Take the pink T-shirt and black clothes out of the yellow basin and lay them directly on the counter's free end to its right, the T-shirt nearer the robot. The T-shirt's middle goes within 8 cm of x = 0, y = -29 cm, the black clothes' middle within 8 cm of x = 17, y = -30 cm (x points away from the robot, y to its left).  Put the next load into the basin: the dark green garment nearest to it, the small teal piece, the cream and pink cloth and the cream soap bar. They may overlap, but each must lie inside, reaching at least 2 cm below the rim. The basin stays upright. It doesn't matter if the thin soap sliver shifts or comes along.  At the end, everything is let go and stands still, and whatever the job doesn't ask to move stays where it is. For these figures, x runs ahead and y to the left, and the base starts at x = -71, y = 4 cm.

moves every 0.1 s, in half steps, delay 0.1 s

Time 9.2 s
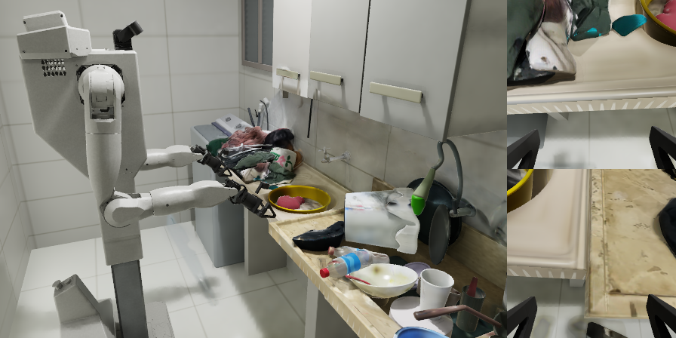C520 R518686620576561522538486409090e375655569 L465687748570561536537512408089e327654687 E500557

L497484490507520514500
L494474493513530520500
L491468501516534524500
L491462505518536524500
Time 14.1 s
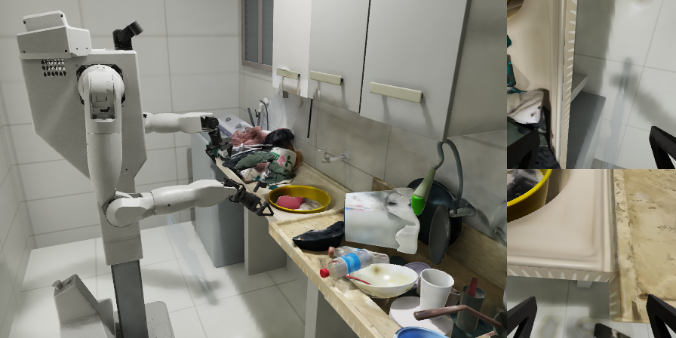C520 R515686635574561529543490410090e378654570 L458664734524597509416526452089e340623753 E500557

R485472647512486498500e555492507
R471482650511484500500e560490506
R463488642508484501500e560488506
R456498627505486504500e561486505
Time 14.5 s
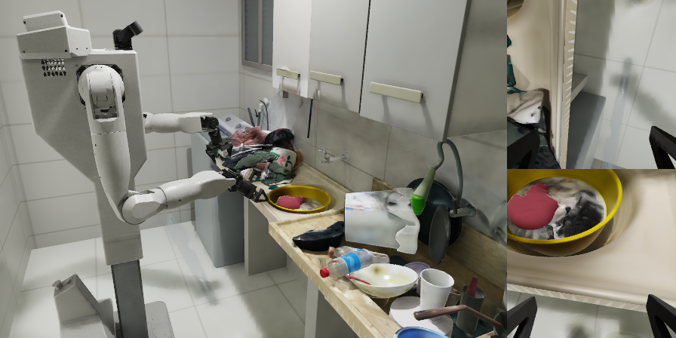C520 R507684667569558542553498415090e388653572 L458664734524597509416526452089e340623753 E500557

R453506608502488505500e559486504
R454512589500490504500e555484502
R458516567497492503500e549484500
R465518546494494504500e541486499
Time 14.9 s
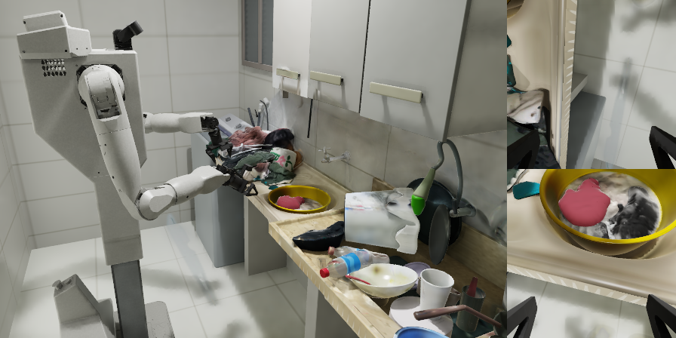C520 R494689687563561548560501420090e397652572 L458664734524597509416526452089e340623753 E500557

R476514527e533488498
R490506513497500501500e520490497
Re510494497
R508494497
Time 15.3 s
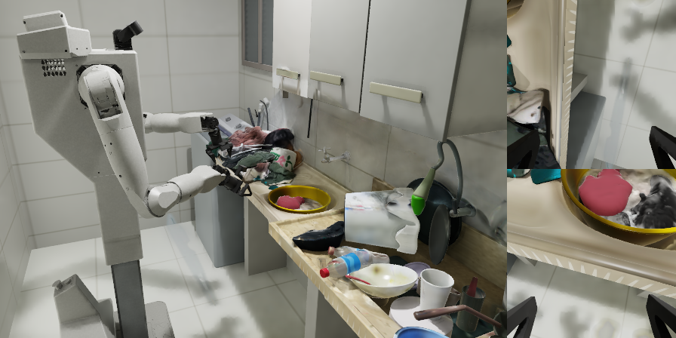C520 R490691692561564547561500421090e402650572 L458664734524597509416526452089e340623753 E500557

R505494498
R503496499
R503494499
R503496499
R500496500
R500496500
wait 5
B505501500
B510502500
B514503500
